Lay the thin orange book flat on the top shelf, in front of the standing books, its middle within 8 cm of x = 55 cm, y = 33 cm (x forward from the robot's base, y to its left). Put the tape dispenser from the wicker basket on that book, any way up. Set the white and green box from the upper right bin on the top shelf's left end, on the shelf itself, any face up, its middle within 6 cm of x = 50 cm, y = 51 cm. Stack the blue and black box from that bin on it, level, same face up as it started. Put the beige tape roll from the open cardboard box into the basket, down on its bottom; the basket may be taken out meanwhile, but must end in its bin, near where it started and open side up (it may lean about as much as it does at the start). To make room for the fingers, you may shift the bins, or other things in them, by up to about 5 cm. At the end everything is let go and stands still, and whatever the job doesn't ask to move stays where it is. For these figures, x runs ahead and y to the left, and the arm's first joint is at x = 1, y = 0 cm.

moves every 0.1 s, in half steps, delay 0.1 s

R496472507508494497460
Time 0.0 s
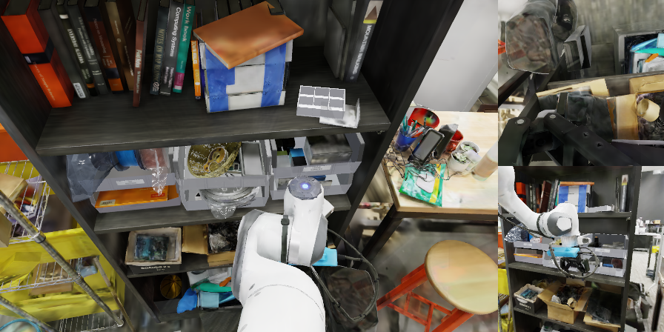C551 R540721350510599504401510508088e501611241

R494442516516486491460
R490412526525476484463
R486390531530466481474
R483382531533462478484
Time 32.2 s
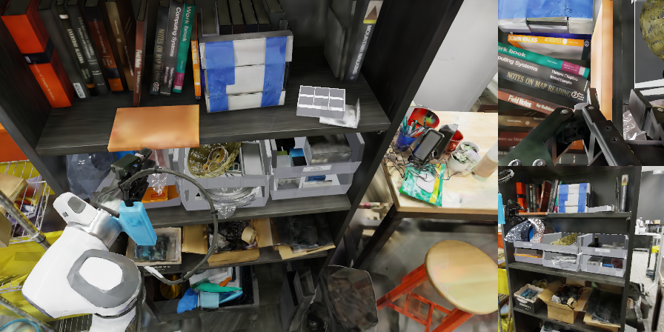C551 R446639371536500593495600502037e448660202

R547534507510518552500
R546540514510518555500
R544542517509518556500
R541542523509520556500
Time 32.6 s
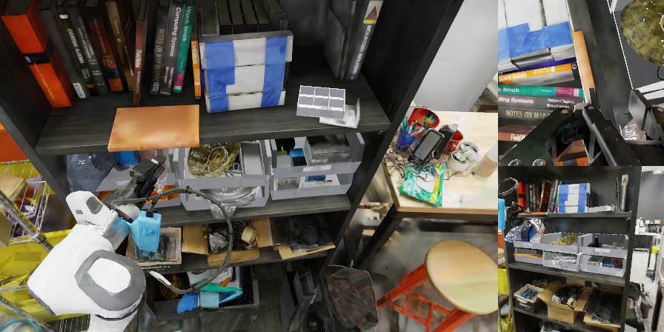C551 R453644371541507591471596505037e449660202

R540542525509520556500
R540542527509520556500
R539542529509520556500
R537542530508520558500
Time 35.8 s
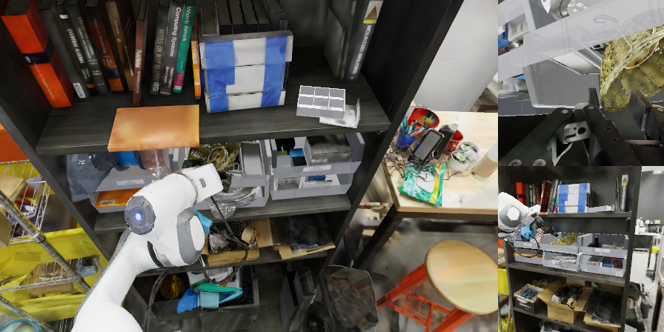C551 R484672390534555576413489547037e453633227

R499498504
hold
R497504500
R499504499
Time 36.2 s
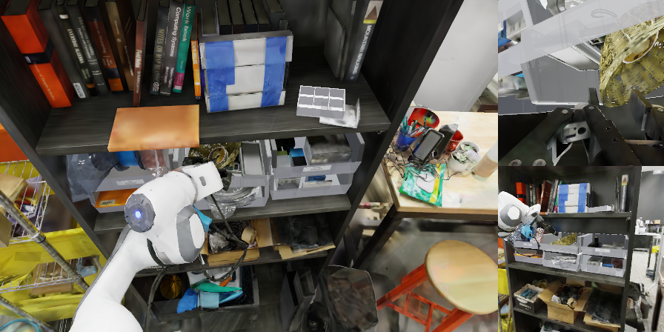C551 R484671391534555576413487548037e453633228

hold
hold
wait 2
R507514517499502501500
R512528535499502504500
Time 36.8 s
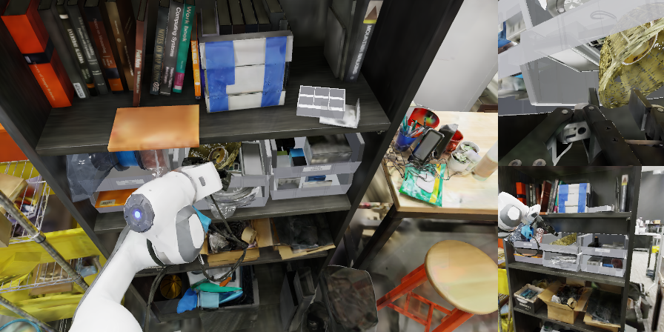C551 R484671391535555576413487548037e452633229

R517536550500502503495
R521538561502500504495
R519532557
R514526550
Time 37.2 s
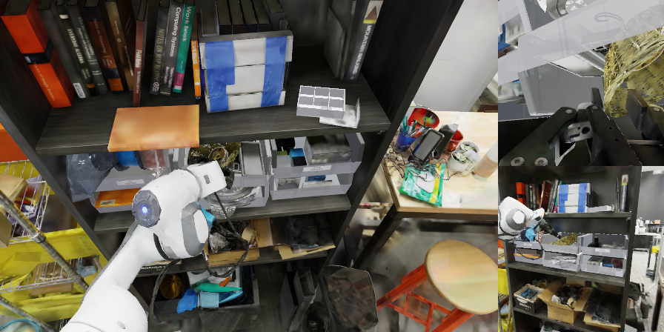C551 R487676397536555576414487550032e451631235

R510520543
R505518539
R506518538501498499500
R509520538
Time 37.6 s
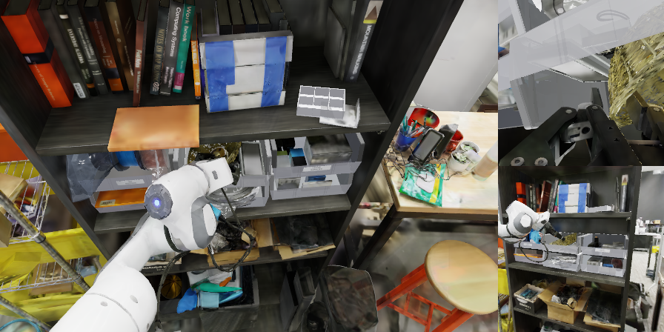C551 R490680402536555576415486551032e451629244

R507514528501498496468
R502508518501498499468
R496500510501496499471
R495498506500496500482
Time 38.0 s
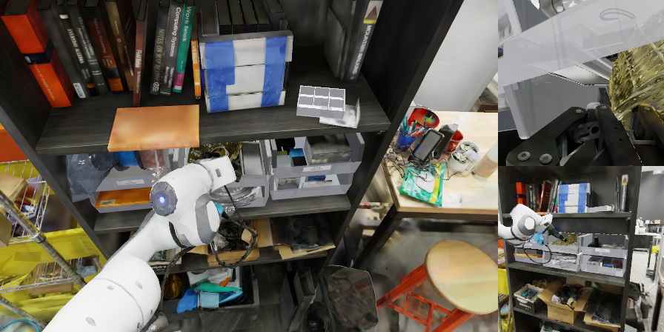C551 R491682406537554576415486551014e451629248

R496500504499496499491
R499506501499498499492
R500506500499498499493
R499506499499498499493
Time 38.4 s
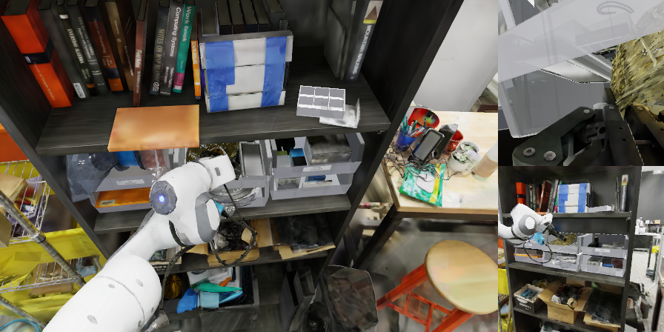C551 R491682407536554576415486550007e451629249

R500506497
R500506497
R500506497
R501506496
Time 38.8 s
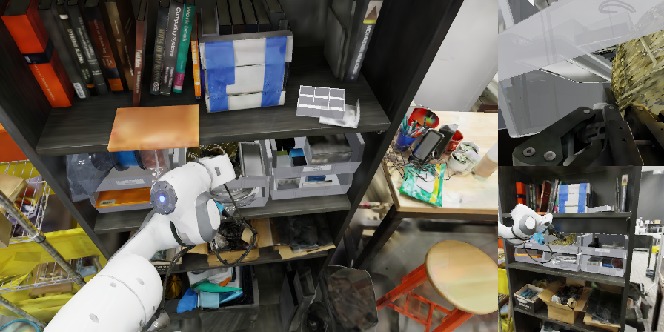C551 R491682407536554576414486550007e452628249

R496488499
R492470500501498499493
R494460498500500500493
R494450495
R495458493
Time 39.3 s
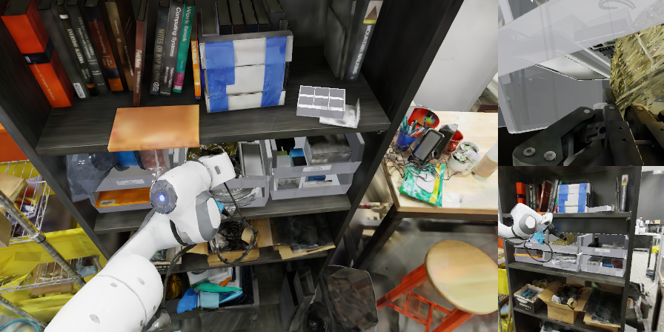C551 R491680407536553577414487549007e452628249

R494466495
R493474496
R493478496
R494478498
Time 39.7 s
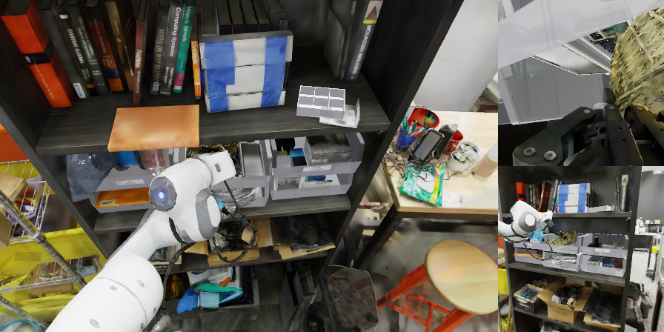C551 R491678407535554577414486550007e453627248

R494480498
R496486499
R499492499
R501496499
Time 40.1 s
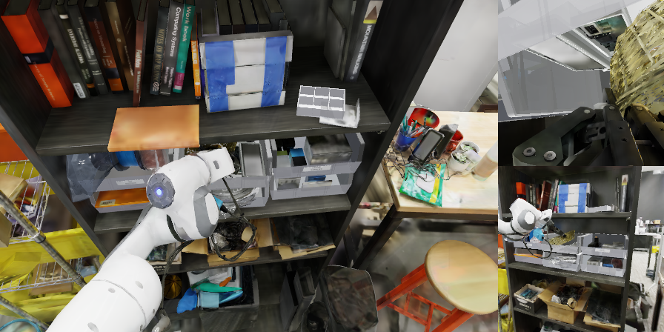C551 R490676407535554576414486549007e453627247

R503498497
hold
hold
hold
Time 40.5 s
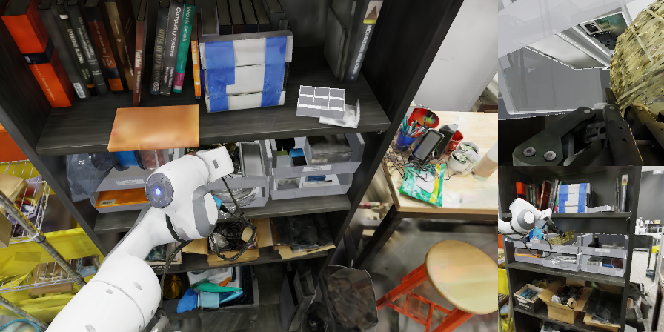C551 R490675407535554576414487549007e453628246

hold
R501504499
R501504499
R501504499
R501504499
R501504499
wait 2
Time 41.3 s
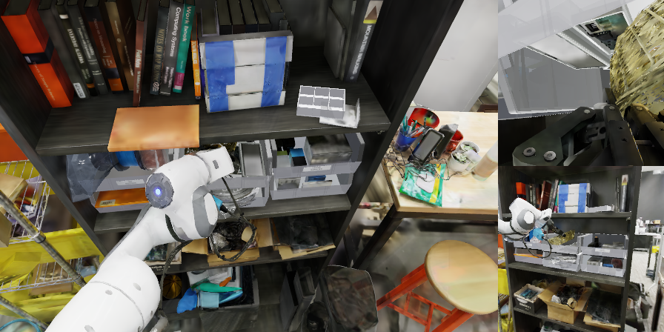C551 R490675406536554576414486550007e452628246

hold
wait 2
R516510488506504502493
R535520472510510506493
R540504458525512511493
